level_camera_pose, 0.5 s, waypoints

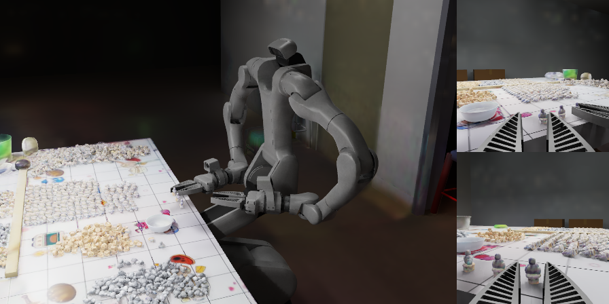R -206 789 1706, -77 -2 -63, -63 0 77, 32. L -46 746 1557, -99 -2 15, 15 0 99, 32. Base. Camera 805, 0 34 94, 100 0 0
R449697677423498437437500577032 L489687639401498515515500599032 B500500500

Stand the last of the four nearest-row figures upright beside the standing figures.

R445686675428511432431493572034 L489687639401498515515500599033
